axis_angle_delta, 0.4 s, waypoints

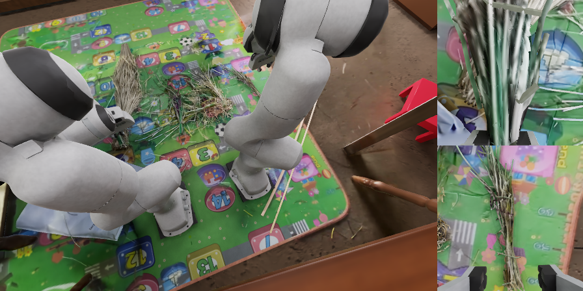R 418 -486 190, 0 1 -100, 13 -99 -1, 46. L 369 315 130, -2 0 -100, 14 -99 -1, 18. Camera -139 6 860, 34 -14 -93, -39 -92 0

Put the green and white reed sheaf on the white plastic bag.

right gripper: 4.6
left position: -9.0 14.5 -0.1; rotation: -0.02 -0.05 1.00 17.9; gripper: 0.0
